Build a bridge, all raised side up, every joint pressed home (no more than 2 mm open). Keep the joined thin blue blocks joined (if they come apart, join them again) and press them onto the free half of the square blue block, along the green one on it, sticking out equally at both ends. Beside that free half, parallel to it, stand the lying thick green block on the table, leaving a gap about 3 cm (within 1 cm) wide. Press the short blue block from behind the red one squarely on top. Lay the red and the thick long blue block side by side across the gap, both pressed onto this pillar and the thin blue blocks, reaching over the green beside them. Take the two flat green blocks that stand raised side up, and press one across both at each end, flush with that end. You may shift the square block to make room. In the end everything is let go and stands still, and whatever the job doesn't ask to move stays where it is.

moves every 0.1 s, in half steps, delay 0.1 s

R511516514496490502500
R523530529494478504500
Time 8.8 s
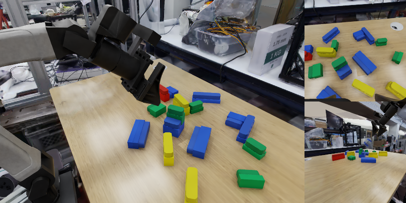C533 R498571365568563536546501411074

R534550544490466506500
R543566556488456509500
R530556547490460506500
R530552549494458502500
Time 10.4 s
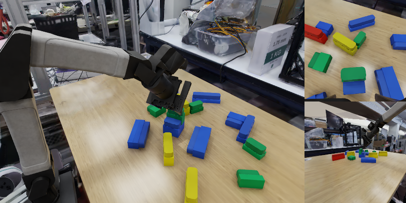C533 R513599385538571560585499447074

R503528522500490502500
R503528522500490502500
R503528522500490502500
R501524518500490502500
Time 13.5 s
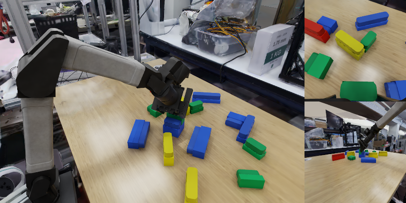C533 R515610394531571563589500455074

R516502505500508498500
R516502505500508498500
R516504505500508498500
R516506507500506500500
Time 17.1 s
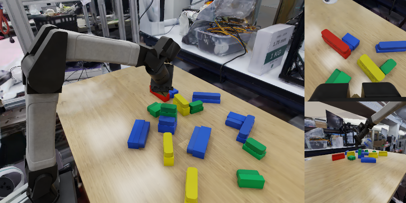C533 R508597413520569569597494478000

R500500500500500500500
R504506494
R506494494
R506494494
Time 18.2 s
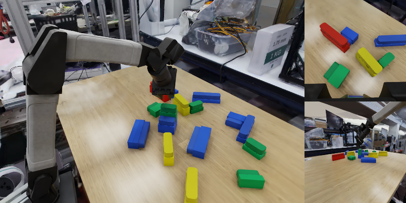C533 R510599405520573566597496474034

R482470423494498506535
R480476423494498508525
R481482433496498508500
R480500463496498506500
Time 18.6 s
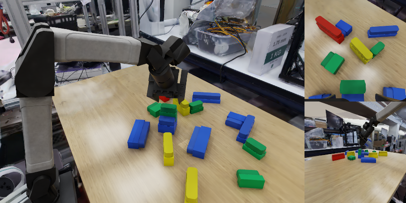C533 R511596394521575563596496471075

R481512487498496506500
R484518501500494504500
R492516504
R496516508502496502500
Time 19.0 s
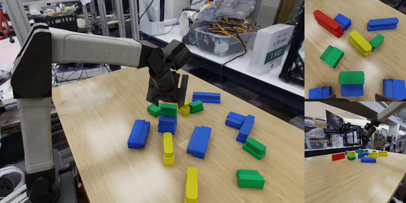C533 R510598390520577561595499470075

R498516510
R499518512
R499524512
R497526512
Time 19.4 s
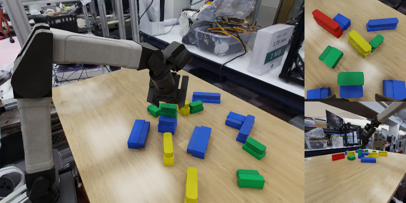C533 R511599391521576561596498470075

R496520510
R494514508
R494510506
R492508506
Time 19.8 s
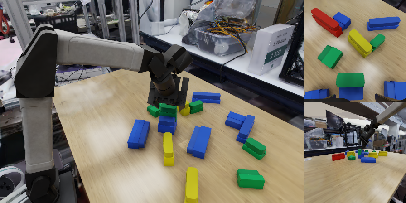C533 R511601391520576561596498471075

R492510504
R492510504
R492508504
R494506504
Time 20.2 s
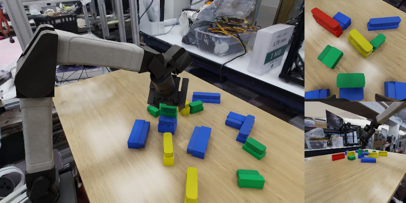C533 R511601392520576561596498471075

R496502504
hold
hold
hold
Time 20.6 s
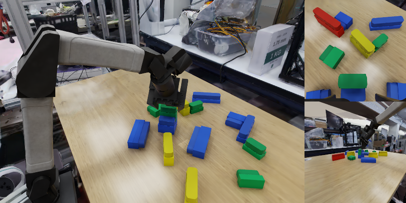C533 R511602392518576562596500472075

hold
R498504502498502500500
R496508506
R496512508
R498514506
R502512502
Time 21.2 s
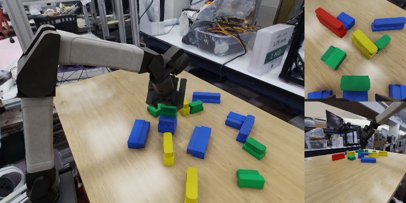C533 R509603394517576562596500473075

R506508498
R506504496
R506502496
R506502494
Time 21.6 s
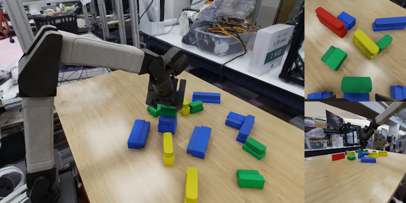C533 R509604394517576563596500473075

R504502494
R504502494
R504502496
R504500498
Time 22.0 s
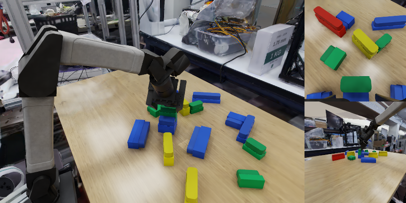C533 R509604394518577562596500472075

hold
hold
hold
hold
